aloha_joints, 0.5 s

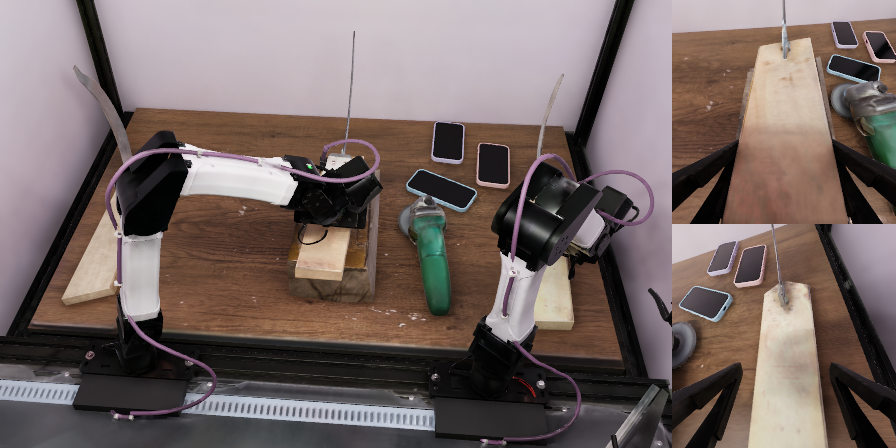R joints -40 87 36 -2 -33 -19, 318 -454 68, 74 8 -67, -8 -97 -21, 87. L joints -64 102 76 -36 -39 -50, 282 -17 151, 73 -3 -68, -5 -100 -1, 81. Camera -668 -92 1045, 71 5 -70, 8 -100 0
[-1.109, 1.782, 1.322, -0.631, -0.683, -0.877, 0.91, -0.703, 1.520, 0.636, -0.039, -0.576, -0.330, 0.99]

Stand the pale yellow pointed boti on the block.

[-1.098, 1.769, 1.298, -0.618, -0.677, -0.868, 0.46, -0.704, 1.523, 0.637, -0.056, -0.578, -0.332, 1.00]
